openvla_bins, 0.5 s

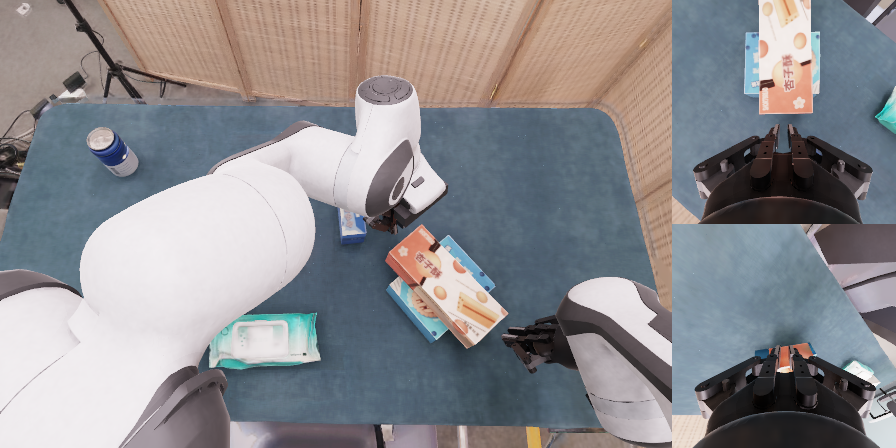R 314 197 735, -38 15 91, -76 51 -40, 14. L 115 -2 806, 16 51 84, -77 60 -21, 14. Camera 864, 0 -35 -94

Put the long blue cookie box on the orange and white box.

98 56 135 128 109 77 42 86 118 113 131 123 72 43
